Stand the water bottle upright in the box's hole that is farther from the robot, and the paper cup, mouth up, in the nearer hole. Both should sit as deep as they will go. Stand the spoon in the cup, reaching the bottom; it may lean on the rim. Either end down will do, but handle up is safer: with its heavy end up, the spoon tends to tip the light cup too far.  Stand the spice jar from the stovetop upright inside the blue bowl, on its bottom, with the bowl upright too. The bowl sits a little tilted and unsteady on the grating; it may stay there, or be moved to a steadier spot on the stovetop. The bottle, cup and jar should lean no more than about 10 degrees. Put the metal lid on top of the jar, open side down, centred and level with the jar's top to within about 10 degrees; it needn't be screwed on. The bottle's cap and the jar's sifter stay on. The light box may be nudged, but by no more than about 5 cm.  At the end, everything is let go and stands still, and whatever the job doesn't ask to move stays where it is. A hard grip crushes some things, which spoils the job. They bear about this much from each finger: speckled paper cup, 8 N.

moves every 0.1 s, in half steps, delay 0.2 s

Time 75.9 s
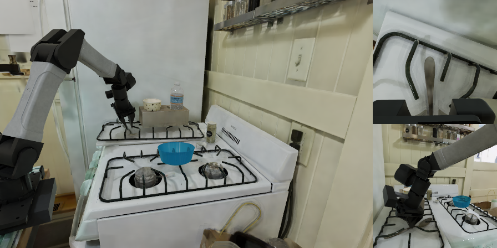C519 R438583459499591542584478550020

hold
hold
hold
hold
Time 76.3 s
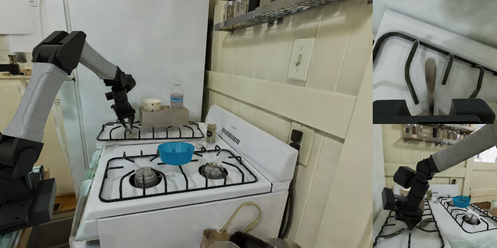C519 R438584460498591542584478550020

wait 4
R502498499500500500481
R502498499500500500481
R502498499500500500493
R502498499500500500495
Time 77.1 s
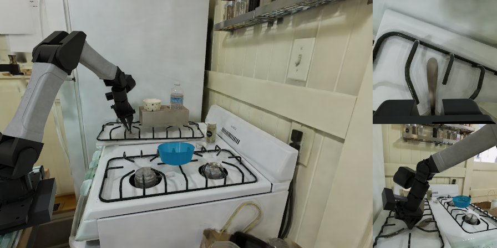C519 R438585460498591542584479550006

R502498499500500500495
R500498500500500500495
R498492504505498504495
R497488509510494508495
R493482515519488514495
R486476519525484519495
R489470522529482521495
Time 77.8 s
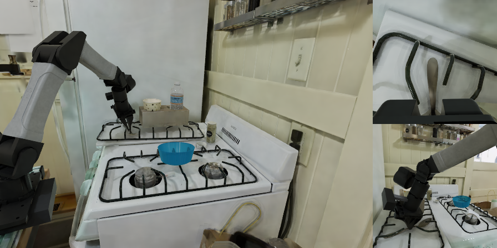C519 R438585460497590543584479550006

R488464528532482522495
R487456534535484519495
R485450537539484517495
R487444541541490518495
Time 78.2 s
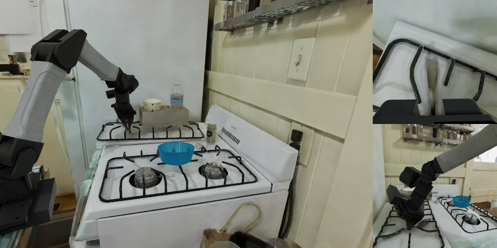C519 R436584461484584552584483552006

R489438544541494518495
R495434545543498516495
R497430546545502515495
R498430543546506514495
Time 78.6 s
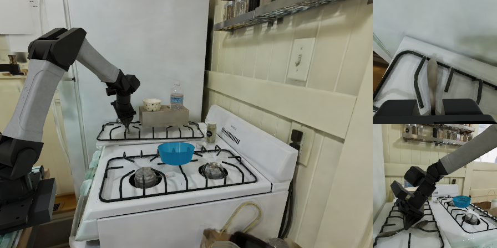C519 R434582464476576560583484553006

R498430540545510513495
R497430538544512514495
R497428538544514514495
R495426538542516512495
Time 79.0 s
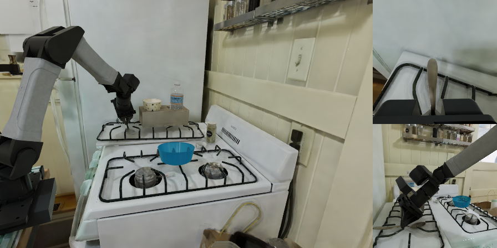C519 R432579467474564572587483547006

R492426537540518512495
R490420538538518510495
R495416538536520509495
R497414534533520509495
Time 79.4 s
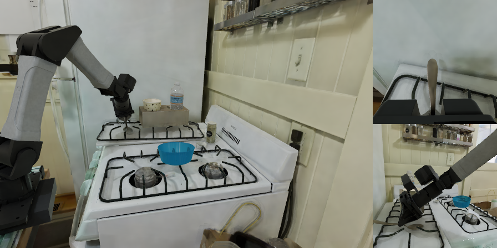C519 R431575469477551583592485535006

R499412530530520508495
R508414522527520508495
R514416513523522506495
R529424490521526505495
